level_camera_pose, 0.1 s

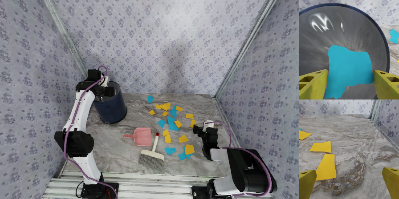R 370 755 427, 25 39 89, 97 -7 -24, 93. L -293 546 573, 3 76 65, 100 -1 -3, 61. Camera 831, -2 73 68, 100 2 0
R592689357525539589597493476093 L427636393503576565600499497061

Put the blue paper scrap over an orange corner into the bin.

R592689357525538589597493476093 L421630397497568573600500505057
